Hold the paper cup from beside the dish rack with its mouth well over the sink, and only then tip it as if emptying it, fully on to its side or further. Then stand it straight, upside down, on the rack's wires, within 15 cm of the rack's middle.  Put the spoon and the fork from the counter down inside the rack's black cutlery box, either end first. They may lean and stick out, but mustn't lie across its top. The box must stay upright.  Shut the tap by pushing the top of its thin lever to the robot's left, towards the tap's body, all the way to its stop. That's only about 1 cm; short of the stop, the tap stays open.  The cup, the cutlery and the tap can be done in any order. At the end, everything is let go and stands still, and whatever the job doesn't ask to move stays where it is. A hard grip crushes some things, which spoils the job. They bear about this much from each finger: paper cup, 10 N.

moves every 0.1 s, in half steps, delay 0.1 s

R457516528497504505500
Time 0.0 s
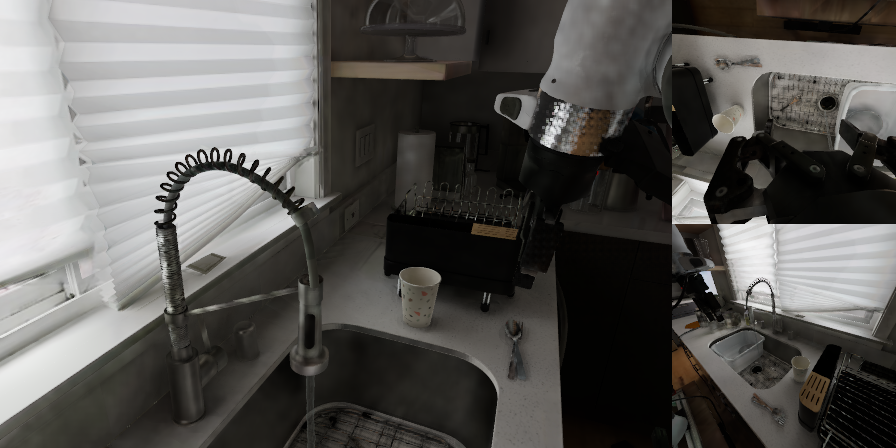C521 R557564379495597525464521409084e667515313

R412532558495508511500
R375546583492512514460
R354556598488514515460
R345556602486516515460
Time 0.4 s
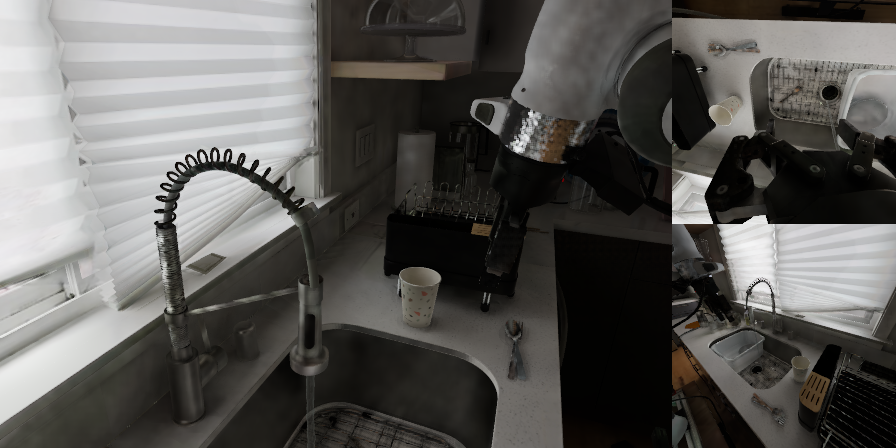C521 R544569387489596524461518410071e658510317

R339552602485516517460
R336548604485516517460
R336546604485516517460
R337544600487510519460
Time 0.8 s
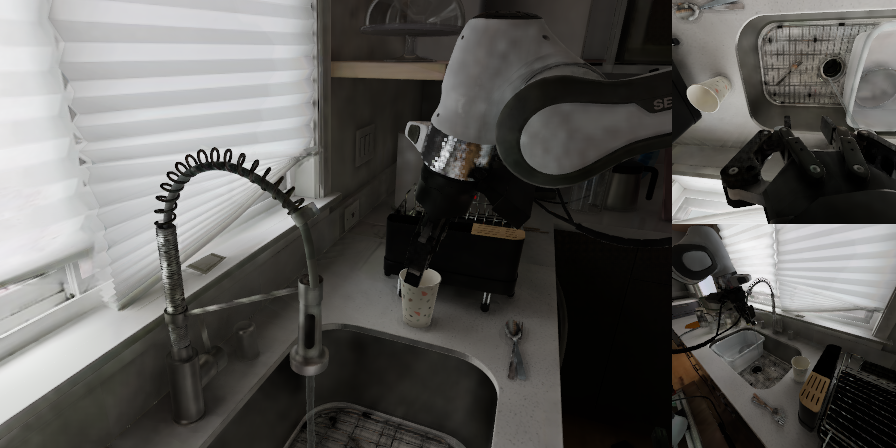C521 R523578401482596519454509412032e639504329

R336544595488504524469
R335544585491486533478
R336544575493472542488
R344540558498456547500
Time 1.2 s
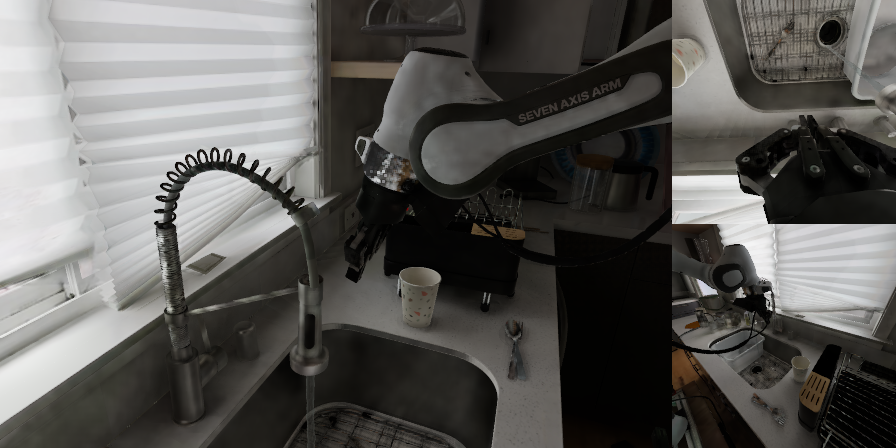C521 R500586413467593514456497410001e621503340

R388526541501464537500
R399520531505460536500
R422508521506468531500
R414506519507462535500
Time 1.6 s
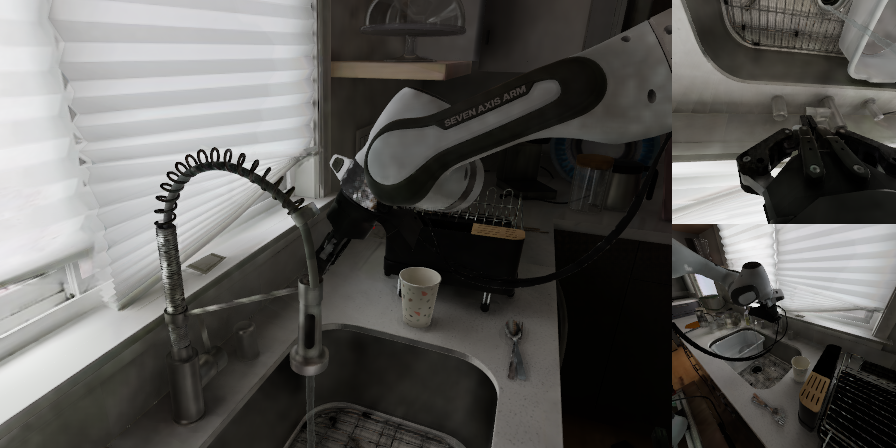C521 R485591417448585505475490404001e609505346

R427506520506468531500
R413512523507460537500
R425510524506468531500
R406518529508456541500
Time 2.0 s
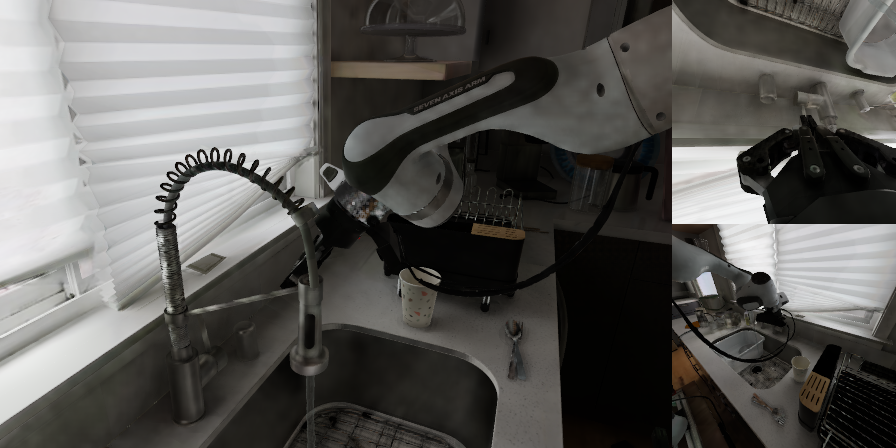C521 R475594418434575496493489401001e602508351

R387524530508446550500
R365526533507434560500
R353532540507430566500
R384524540508450550500
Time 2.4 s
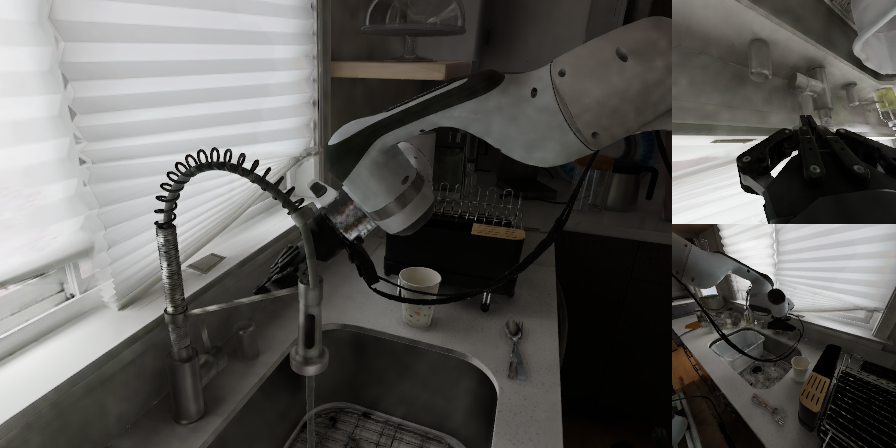C521 R461598420422558477524493403001e592515359

R419512534505472535500
R449496520503488519500
R466478503503492513500
R478472498502494509500
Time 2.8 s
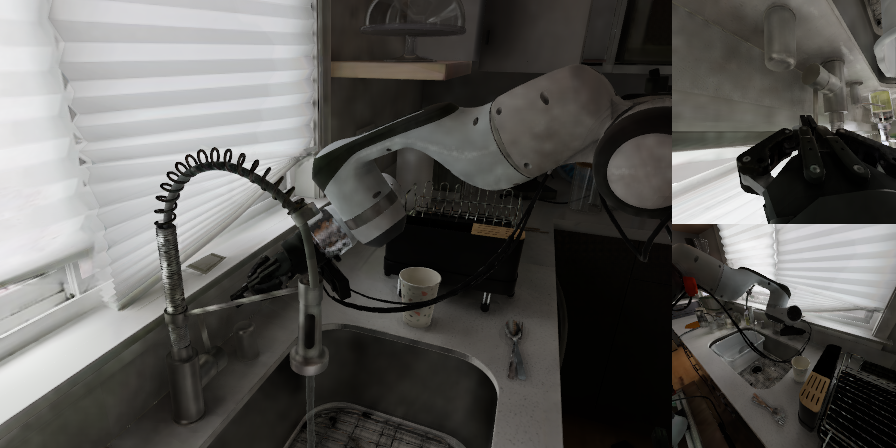C521 R453603424419550469534498406001e584524368

R486474498502496509500
R493486502500498506500
hold
R503504503
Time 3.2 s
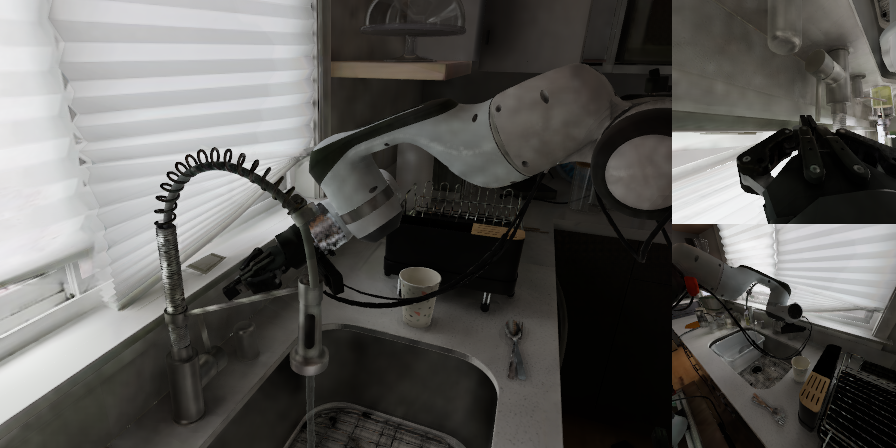C521 R451599424418547468536500407001e584524369

R502506501
R500504500
hold
hold
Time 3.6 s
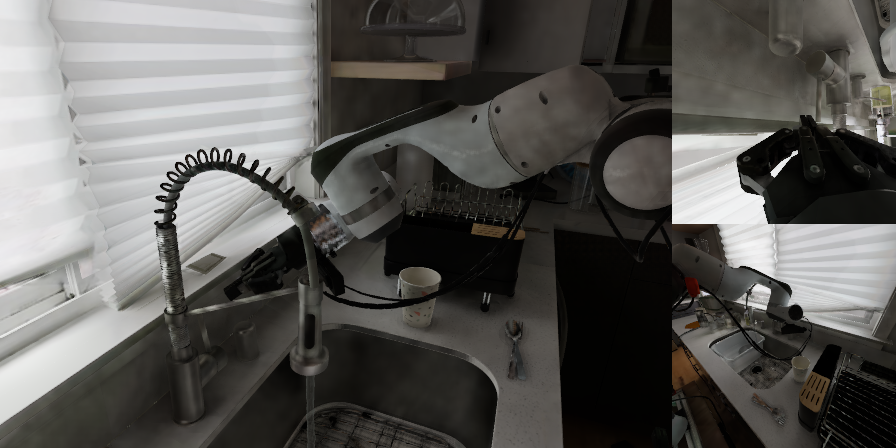C521 R451600424418547468536500407001e584524369

hold
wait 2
R478512488
R457522476
R445528465
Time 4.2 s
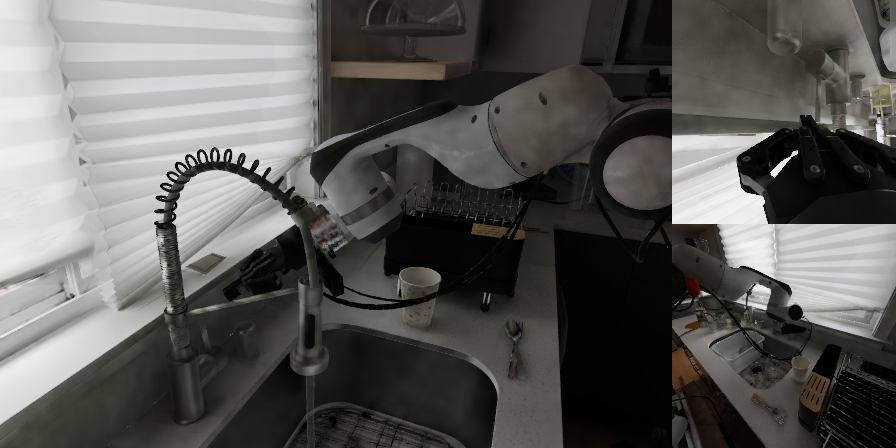C521 R450600422418546467537499407001e583525369

R442530462
R451524464
R463514468
R474506474
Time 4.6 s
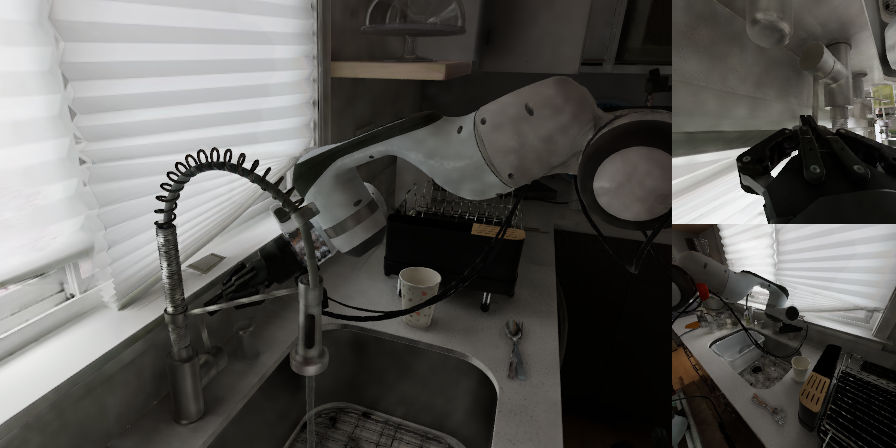C521 R443604415418546466538499407001e580527368

R481502478
R483502477
R482502473
R486504476
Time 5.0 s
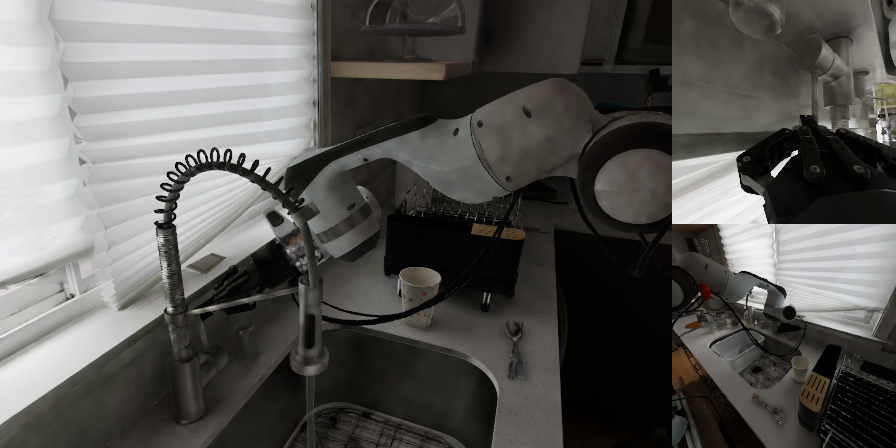C521 R441603413418546467537499407001e579527368

R491504481
R493504480
R495504480
R495504480
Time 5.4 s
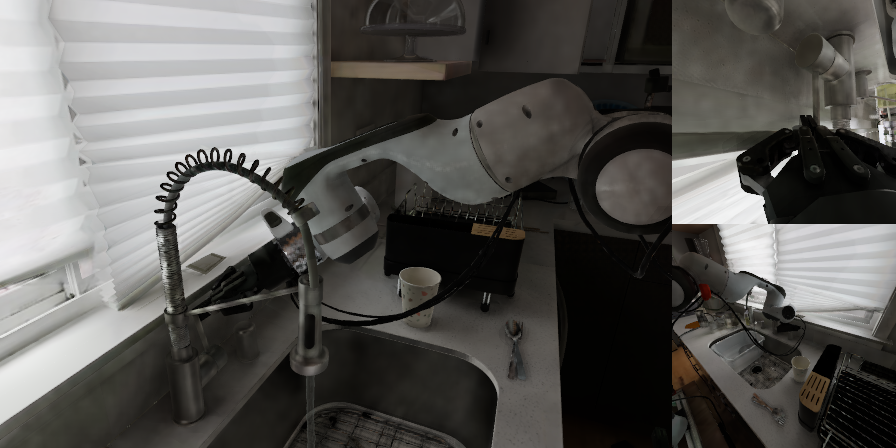C521 R440603413417546468536500407000e579527367

R495504480
R497504481
R497502481
R499502481
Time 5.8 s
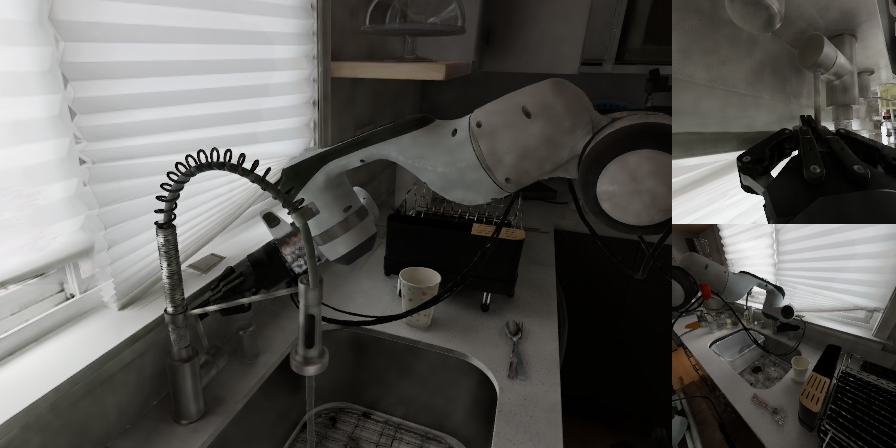C521 R439604413417547469535501406000e579527367

R501502480
R501502480
R501502480
R501502480
R516498502
R533496525
R578482543
R622466563
R664450576
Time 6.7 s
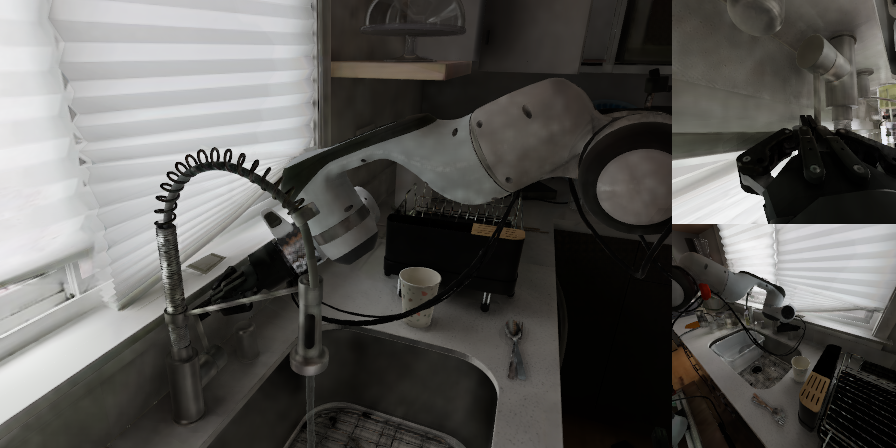C521 R443603415417546468535500406000e581525367

R693438578
R706440565498510491500
R712446552494518484500
R714462534488536474500
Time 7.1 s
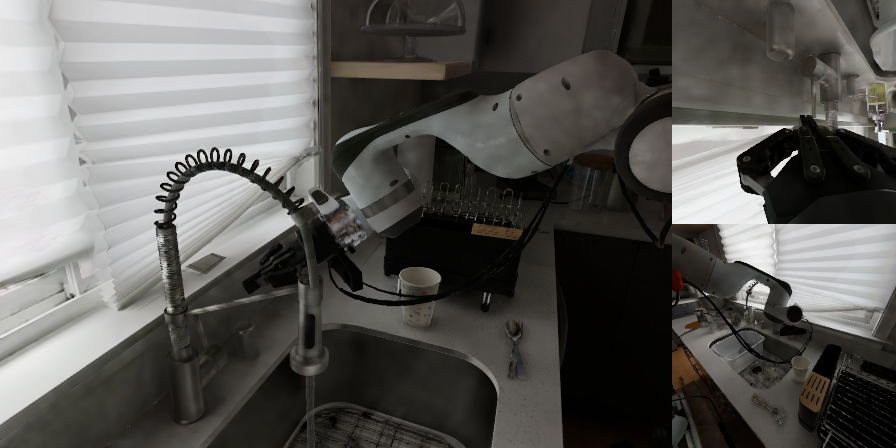C521 R466596428416547472532499405001e593517365

R716472520480550466500
R710486512475564460500
R705492506474574456500
R700498503473578454500
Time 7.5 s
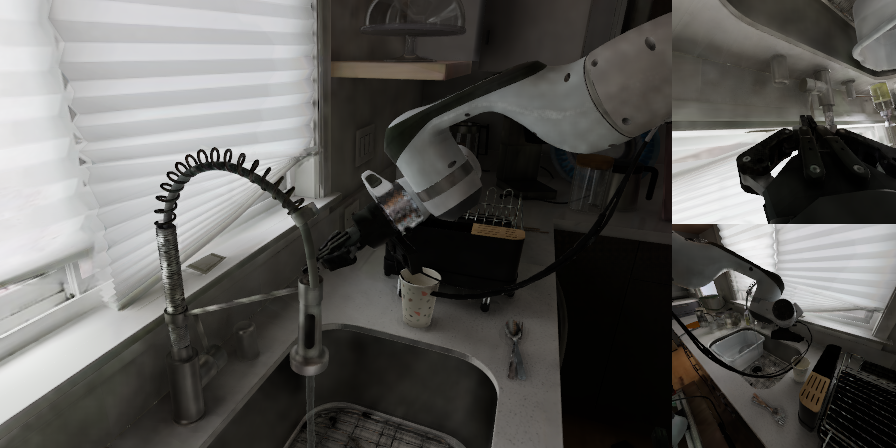C521 R491593433420559488504485401001e608508354

R696498502473580454500
R692498503472582456500
R689496506474584456500
R688496508474584458500
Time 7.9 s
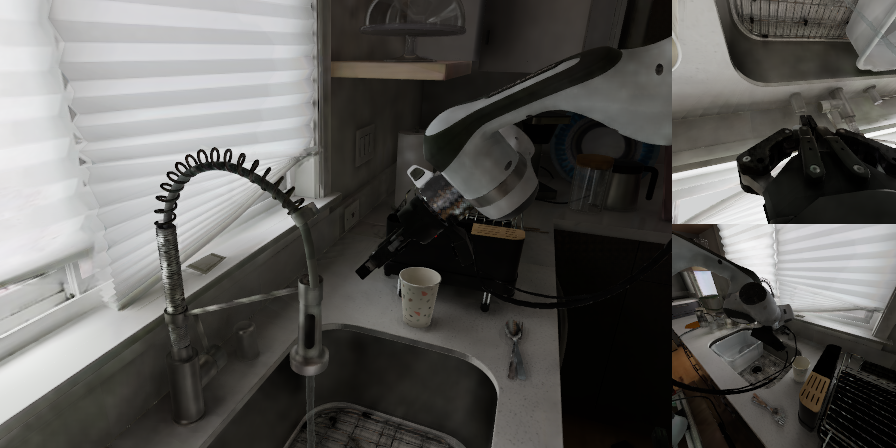C521 R516595433436576507463476410001e621503341

R687496512474586456500
R689498514476586457500
R687498512474586456500
R687500512474586456500
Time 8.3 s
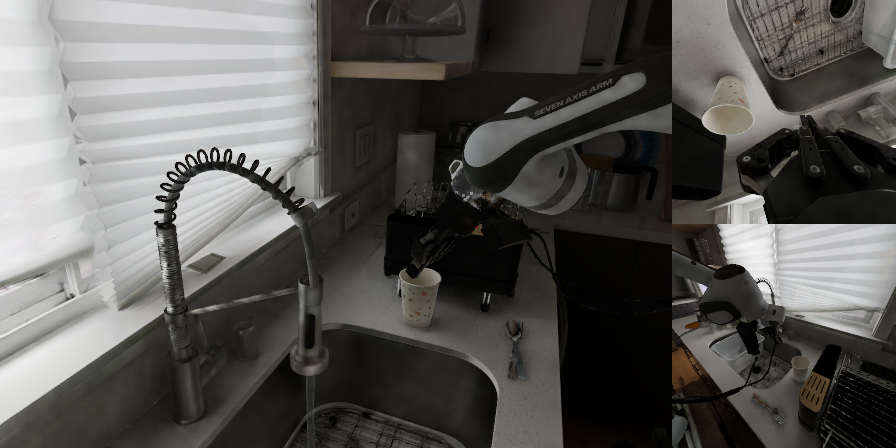C521 R539595435459589517427478435001e628502330

R687498512475588454500
R687498514475588454540
R685498513475588452540
R673518525476582457540
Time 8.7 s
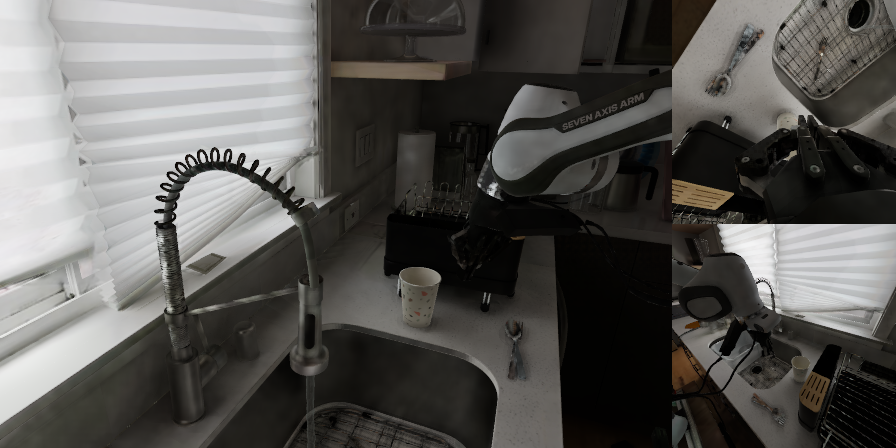C521 R564597435486598515404491472013e627503324

R665538535480576459539
R632576547485556469530
R601606558489536479521
R574630563493522486512
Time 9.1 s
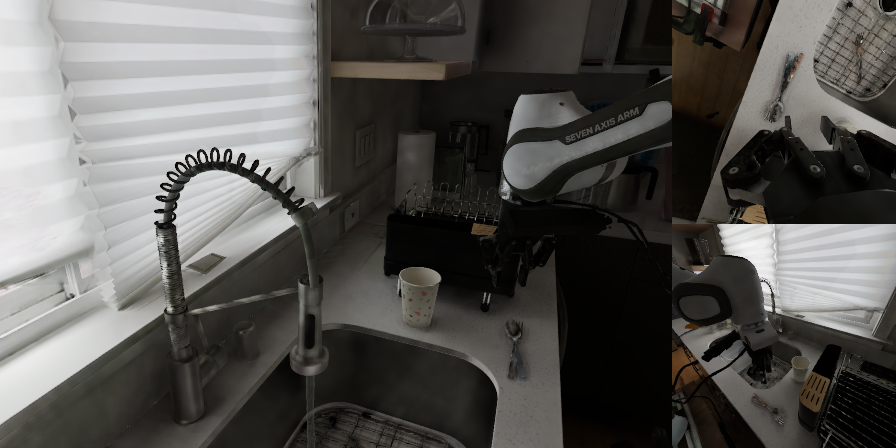C521 R583605438505600508400505500050e624503329

R561642568498514491500
R546604552500510494500
R536560536501508496500
R528518526503508497500
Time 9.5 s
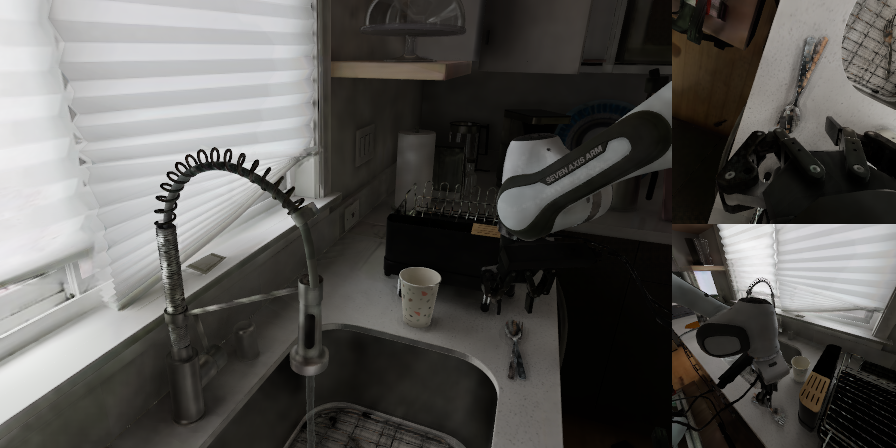C521 R587624444507600505400507502053e621503341

R525494521503508495500
R526486519505508495500
R526486519503508495500
R525488515503506497500
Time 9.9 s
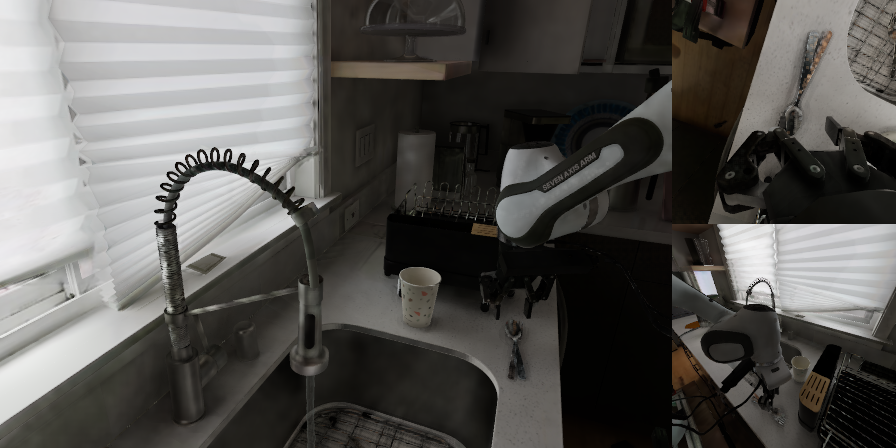C521 R588624445508600506400507504053e621503343

R518492509
R512496503
R505498497
R499498496
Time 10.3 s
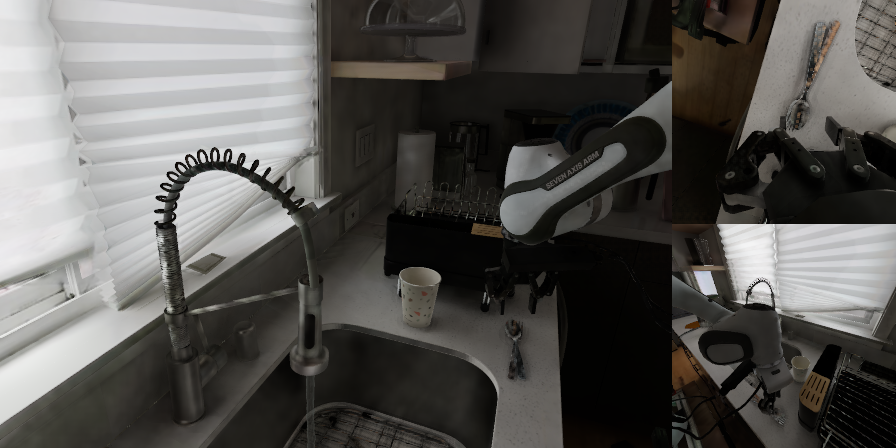C521 R591623447508599507401508506053e621503343

R499498496
R499500496
R499500496
R499500496
R499500496
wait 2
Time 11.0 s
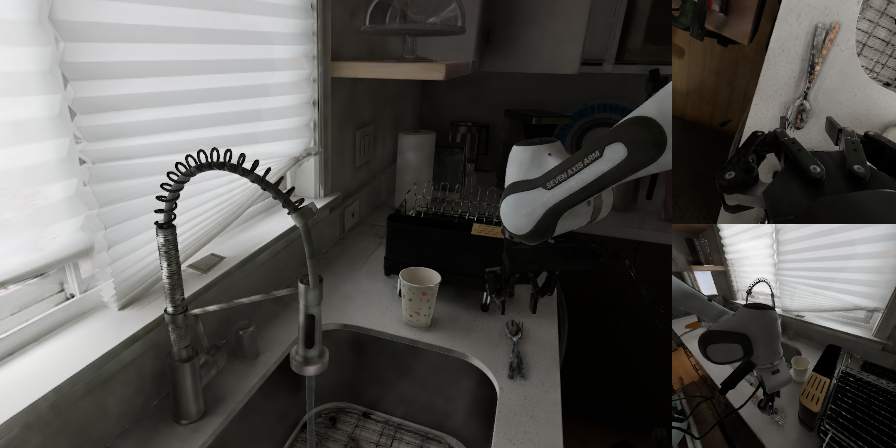C521 R591623447509599506401508506053e621503343

hold
R498522499
R499542502
R501560504
R500574508
R499572510
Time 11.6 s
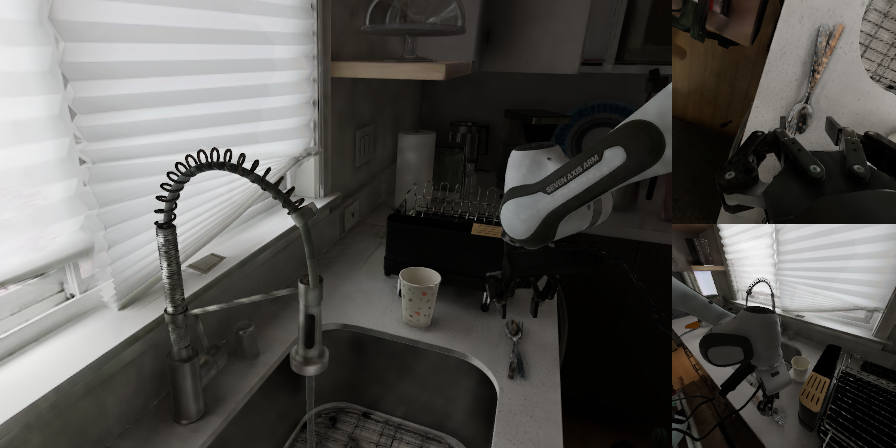C521 R591627446510599505401509505053e621503345

R501566513
R501558513
R503552513
R503540513
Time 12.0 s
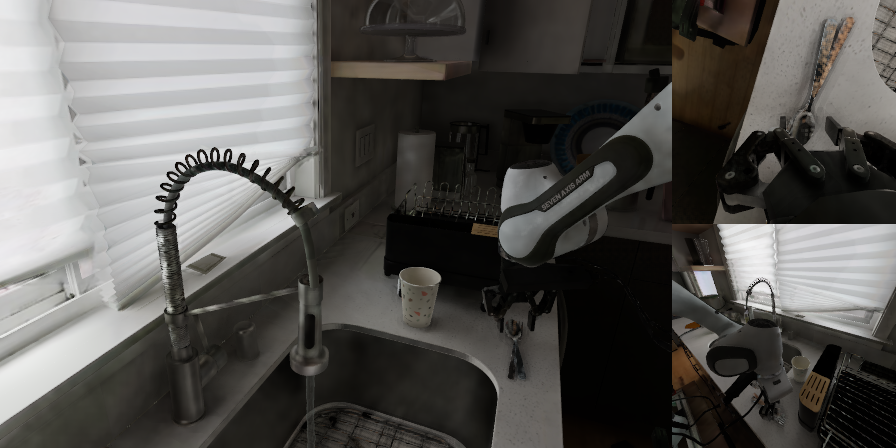C521 R591634446510599505401509505053e620504350

R503530511
R503520511
R503516511
R503514511
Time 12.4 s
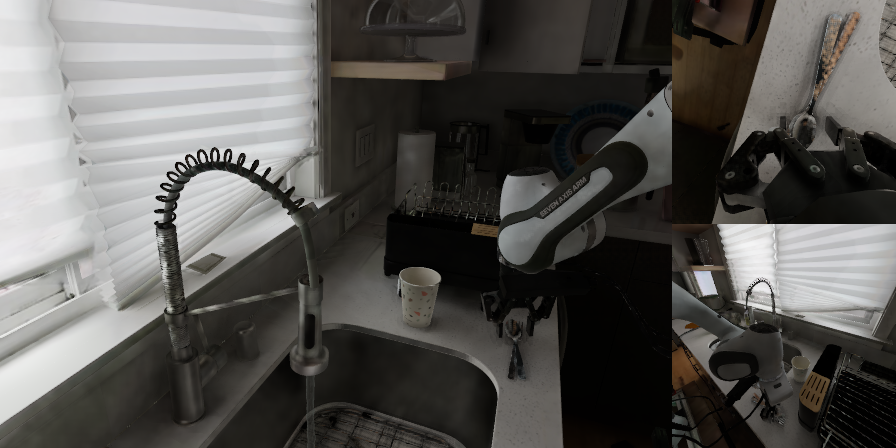C521 R591636446510599505401509505053e620504352

R504514509
R502514507
R503512505
R501506502
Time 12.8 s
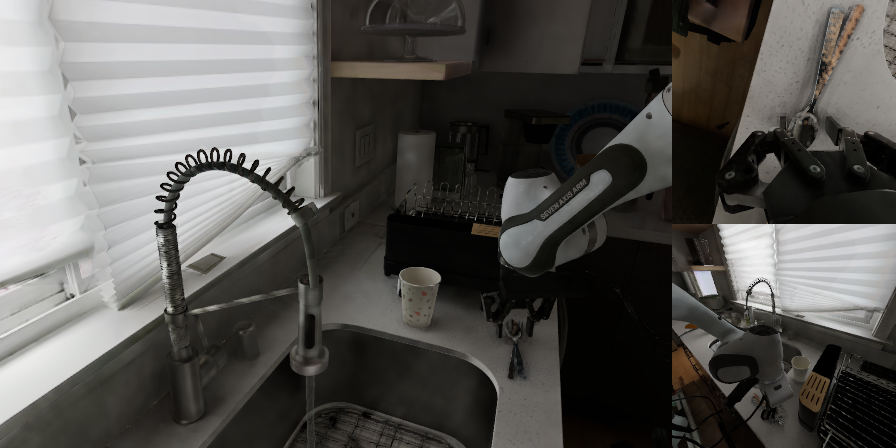C521 R592638447509599506401508506053e620505353

hold
hold
hold
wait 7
R500496500500500500460
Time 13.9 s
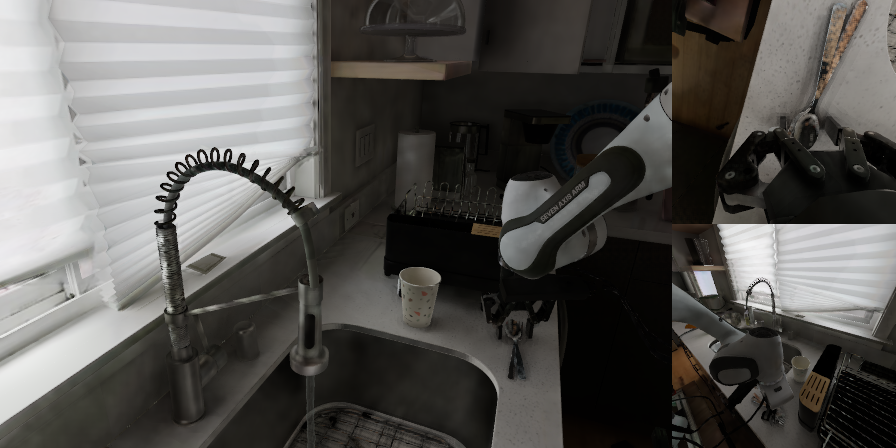C521 R592638448509599506401508506053e619505354

R500496500500500500460
R500498500500500500460
R501498498500500500462
R499500498500500500468
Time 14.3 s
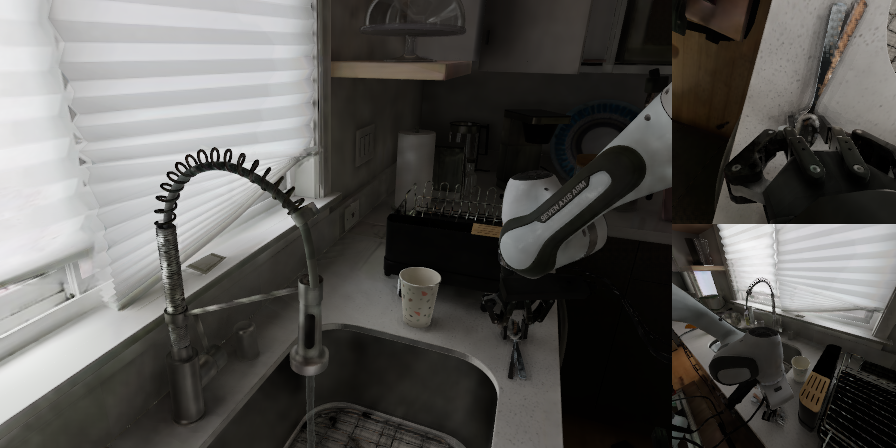C521 R592638448509599506401508506032e620505353

R499500498500500500468
R499500498500500500468
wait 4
R499464496
R498426493
R493390494500498500490
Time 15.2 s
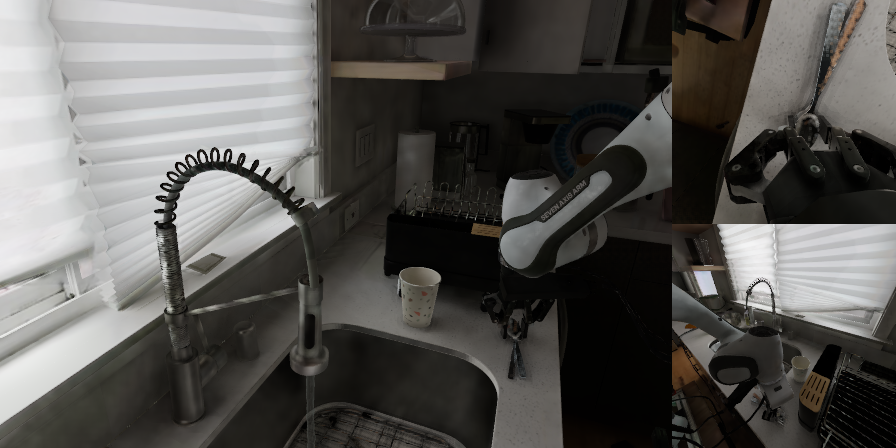C521 R592636448509599507401508506032e620504350

R487366495502496501490
R453360506511480507490
R424366515520466511490
R393378528529450516490
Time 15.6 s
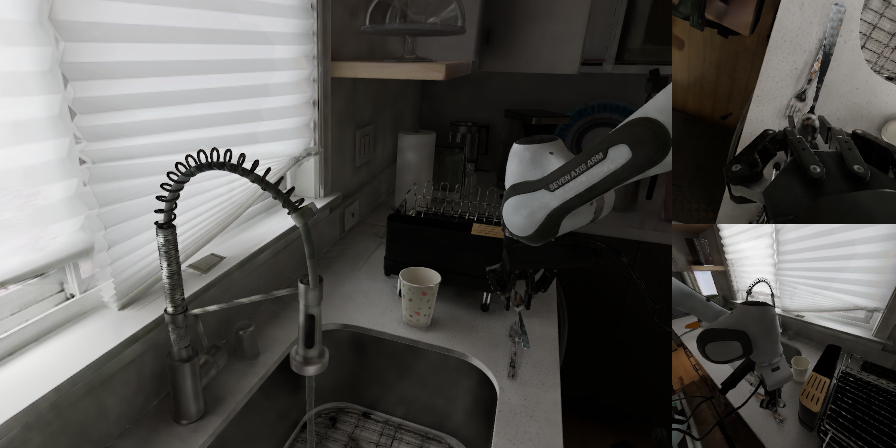C521 R588616450508599515400508501032e622503340

R376388538535442517490
R365396549538436520490
R363400557540434521490
R364400561542434521490
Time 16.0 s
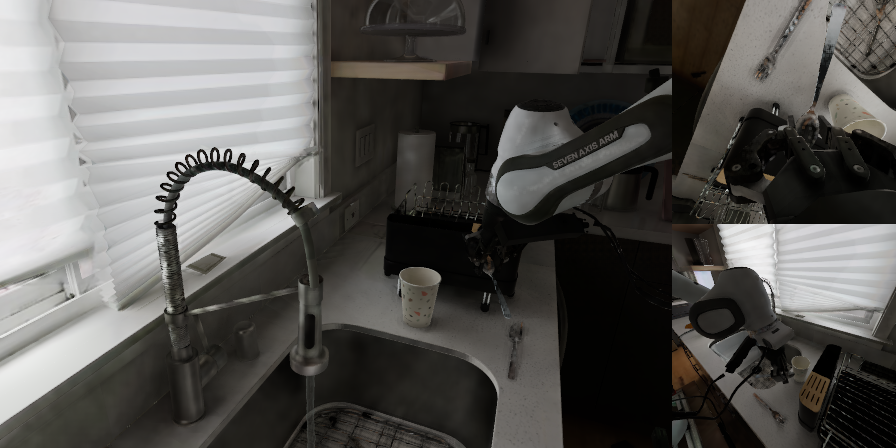C521 R570599456493594534404503474032e623502333

R367400564542434519490
R369400567544434520490
R368400569545434518490
R365404574545434518490
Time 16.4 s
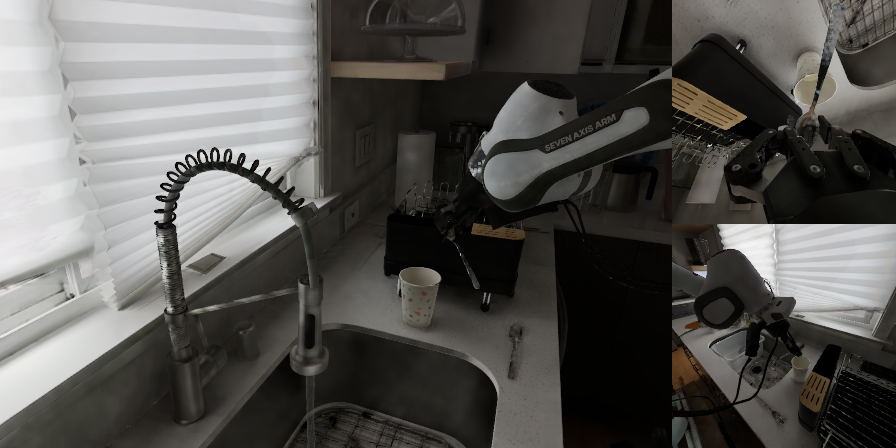C521 R550583463470582549417503445032e624502334

R364406578545434516490
R369414579544438514490
R401440571535454509490
R405444572535458507490
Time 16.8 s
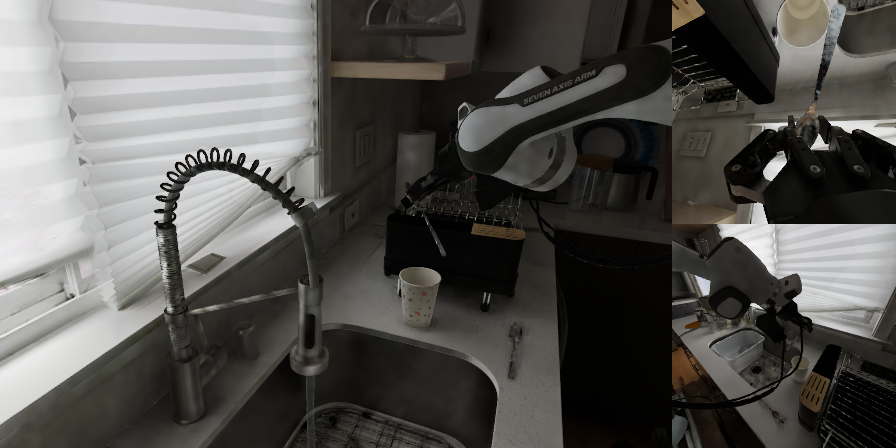C521 R533568469447567552437509423032e624502340

R426462561528468505490
R419456580531464506490
R411450596535460507490
R426468623530466506490
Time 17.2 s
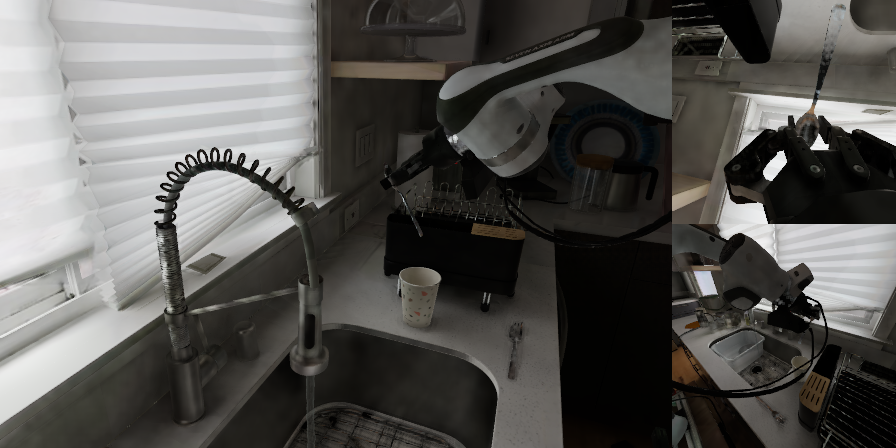C521 R523560475435557550450518415032e619504347

R445488645524474504490
R471512658515486500490
R484530661511492499490
R488528623507494498490
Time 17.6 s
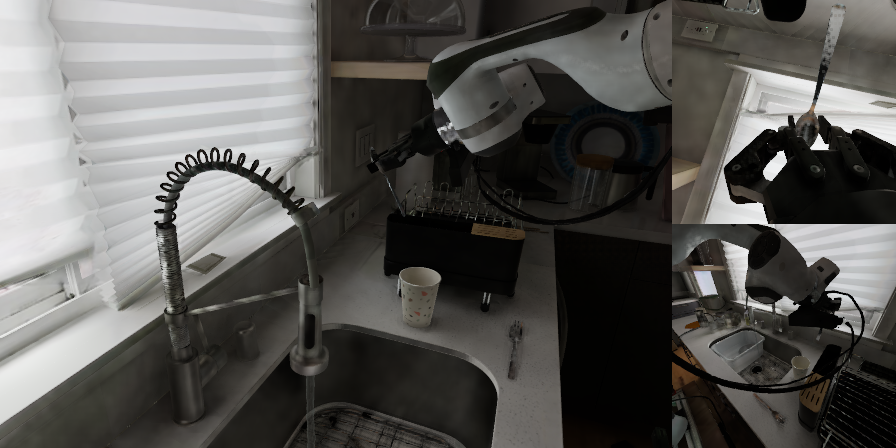C521 R519558492429552548457523413032e611507357

R484522585507496498490
R481514549506496500490
R480506528506496500490
R484504521504496501490
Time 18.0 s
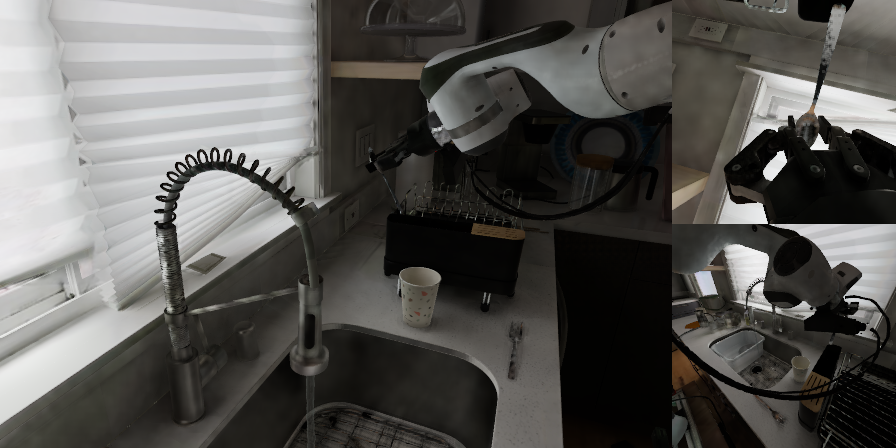C521 R519560500430552549457524413032e606511364

R487506517504496501490
R492510516
R496512514
R499508510
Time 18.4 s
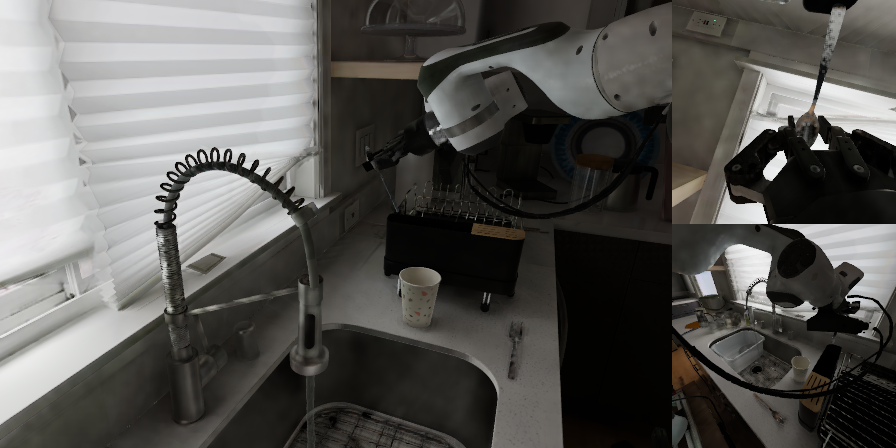C521 R517560502428551548459525412032e605511365

R499502504
hold
R501496496
R502498494
